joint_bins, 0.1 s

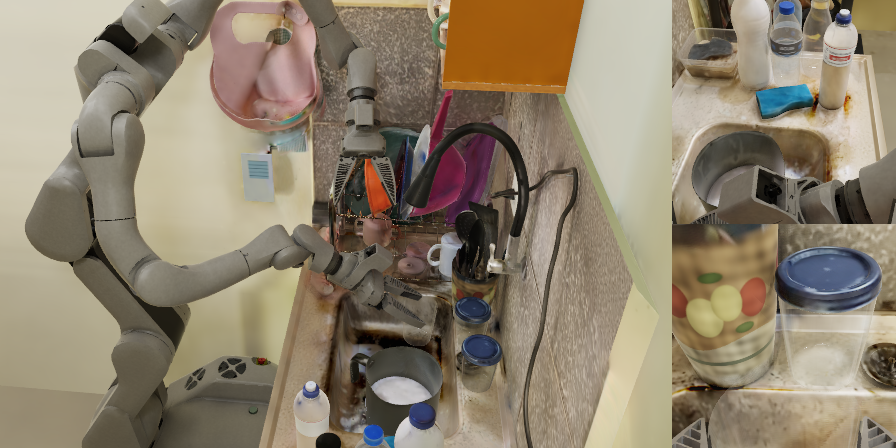R joints -43 -28 -37 -105 51 -31 -40, 617 -88 178, 81 11 -58, 10 -99 -5, 82. L joints -88 -10 -171 -115 -134 -51 -44, 481 -41 442, 9 -76 -64, -99 -12 0, 119. Camera 553 -1302 1246, -9 82 -56, 99 11 0

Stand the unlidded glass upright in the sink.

127 134 128 141 118 135 136 88 128 126 129 128 124 127 125 254
